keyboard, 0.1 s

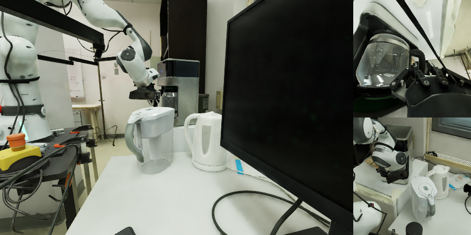R -136 88 964, 21 67 71, -96 1 27, 38. Camera 221, 0 19 98, 100 0 0

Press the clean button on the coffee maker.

> a3 r11 s11 e1 x1
